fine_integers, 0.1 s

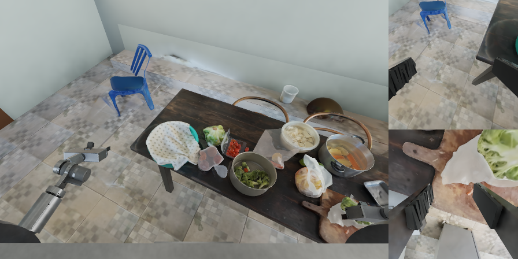R 282 -696 149, 17 2 -99, -11 -99 -4, 50. L 636 527 164, 74 -1 -67, -3 -100 -1, 96. Base. Camera 65 -1 1028, 63 0 -77, 0 -100 0
28172,-69633,14880,-30952,1766,-2564,4964,63606,52699,16354,-28663,492,-12795,9600,0,0,0

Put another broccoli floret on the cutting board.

31551,-65150,14913,-30907,3298,-2264,5002,63614,52691,16351,-28659,497,-12795,9600,-1,-1,3
